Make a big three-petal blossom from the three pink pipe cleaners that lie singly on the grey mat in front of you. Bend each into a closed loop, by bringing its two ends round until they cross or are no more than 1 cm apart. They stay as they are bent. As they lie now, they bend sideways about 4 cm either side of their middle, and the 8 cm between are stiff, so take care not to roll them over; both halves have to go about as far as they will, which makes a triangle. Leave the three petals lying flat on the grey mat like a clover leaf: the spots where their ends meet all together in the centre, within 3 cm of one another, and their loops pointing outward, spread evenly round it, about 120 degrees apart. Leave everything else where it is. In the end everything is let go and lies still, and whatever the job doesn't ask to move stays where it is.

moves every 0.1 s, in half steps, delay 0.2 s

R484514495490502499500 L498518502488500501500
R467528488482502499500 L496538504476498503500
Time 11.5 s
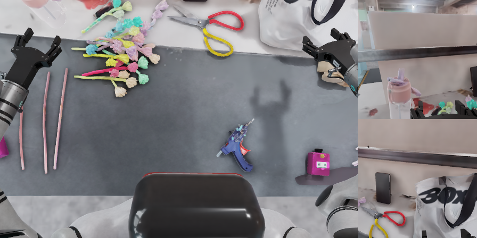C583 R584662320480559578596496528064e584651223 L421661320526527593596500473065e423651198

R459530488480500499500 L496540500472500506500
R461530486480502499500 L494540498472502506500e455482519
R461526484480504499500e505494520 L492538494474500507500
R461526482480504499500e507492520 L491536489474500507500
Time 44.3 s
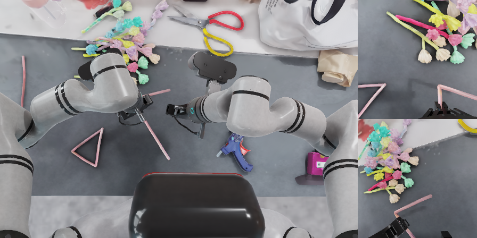C583 R499688272462592507591539485000e576634258 L473695279500600500574500567006e428629261

R519524443 L500500500500412500495
R515518455 L502500498500442500495
R507536484 L502502498500474500495e494494504
R502560496 L500500500500478500495e488488507
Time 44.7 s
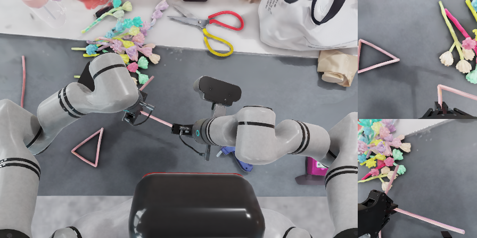C583 R501691264462592507591538485000e579638253 L473695279499600500539500592006e430632259

R508550500498492498500 L496498504500516500495
R510528505498482500500 L498500502500552500495
R507510514498472500500 L498500504502576500495
R505498524498466498500 L498498502502592500495
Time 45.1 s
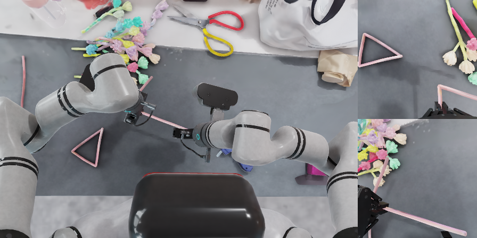C583 R502699263462592505592538491000e581640250 L474695278500600499541501591006e429630260

R492488532500468500500 L496498504502590500495
R484488531500472500500e474480533 L496498504500578500495
R485490525500478500500e473486524 L498498502500558502495
R485494513498486500500 L498498502502540502495
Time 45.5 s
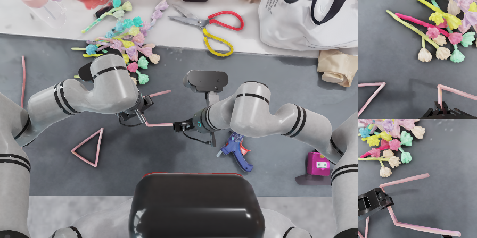C583 R501699269462593495592538513000e581635255 L474696279500600500588500547006e426626263

R487496511500490500500 L498500502502530500495
R489496511500490498500 L498500502500524500495
R489496509500492500500 L498500502500520500495
R491496510500494500500 L498498502500518500495
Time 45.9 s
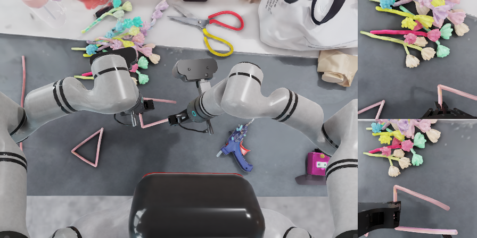C583 R499698272463593491590538523000e576632259 L474695279500600500598500519006e425623264

R492496508500494500500 L498498500500520500495
R491496510500492500500 L498500500500520500495
R494498506498494500500 L498500500500516502495
R496498504 L498500502500506502495
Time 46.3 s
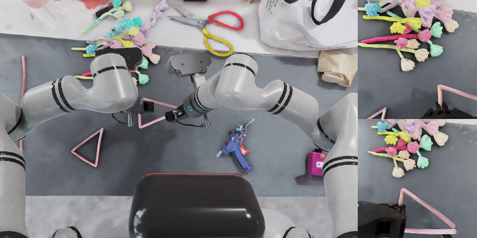C583 R497697274464593490588538528000e573630262 L474695279500600500600500504006e425622265

hold
hold
hold
hold
